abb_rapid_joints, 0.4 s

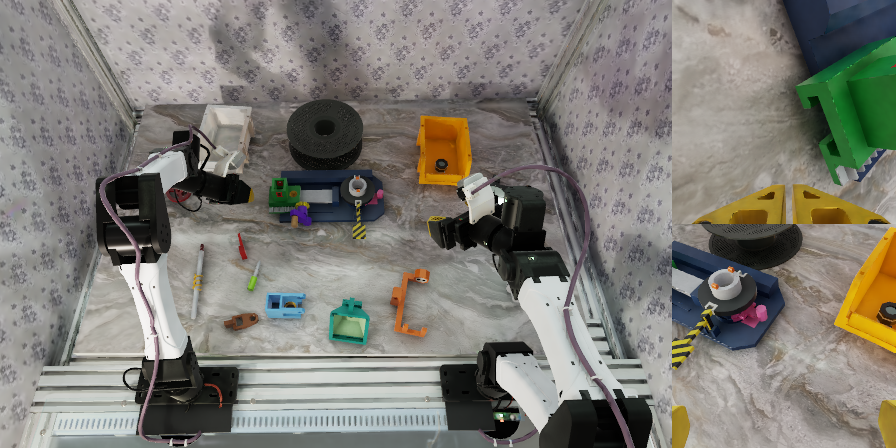R joints 1 52 36 -19 -25 -16, 294 -229 189, 74 42 -53, 49 -87 -1, 80. L joints 2 124 85 -43 45 19, 431 215 39, 15 -69 -71, -37 -71 61, 0. Camera -161 -6 947, 49 1 -87, -1 -100 -1
T_ROB_R: MoveAbsJ [1.3,52.0,36.3,-19.2,-24.6,-15.7], vmax, fine, tool0;
T_ROB_R: g_MoveTo 79.9;
T_ROB_L: MoveAbsJ [2.2,124.1,85.2,-42.5,44.8,18.8], vmax, fine, tool0;
T_ROB_L: g_MoveTo 0.0;

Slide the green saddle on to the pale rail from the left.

T_ROB_R: g_MoveTo 80.3;
T_ROB_L: MoveAbsJ [0.9,126.7,84.0,-37.1,49.2,18.1], vmax, fine, tool0;
